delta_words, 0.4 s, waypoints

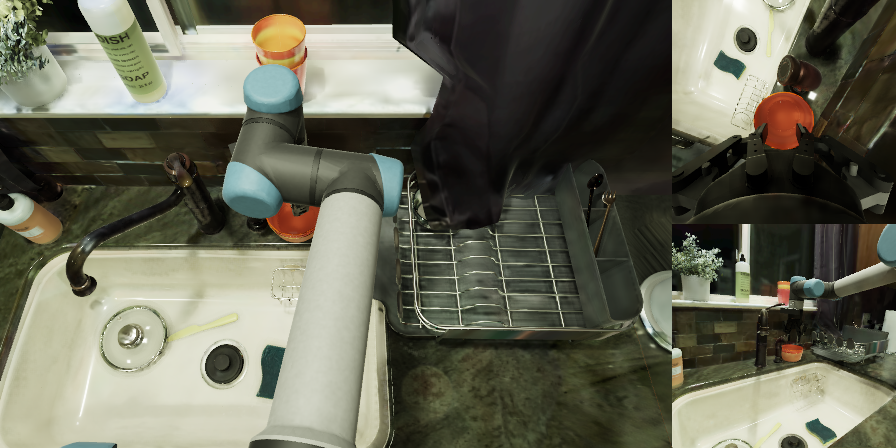R -86 710 414, 0 100 1, -41 -1 91, 45. Camera 823, 0 89 45, 100 1 0

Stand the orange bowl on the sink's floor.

R left 1 down 39 away 6 tipaway 0 open 1
